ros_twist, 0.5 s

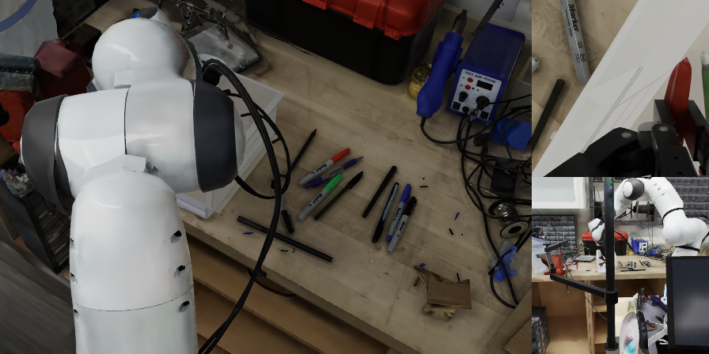R 564 321 53, 12 -35 -93, -54 77 -36, 14. Camera -100 -195 1072, 52 33 -79, 54 -84 0

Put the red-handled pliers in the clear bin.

twist: {linear: {x: 0.001, y: 0.000, z: 0.000}, angular: {x: 0.00, y: -0.01, z: 0.00}}
gripper: {position: 0.000}
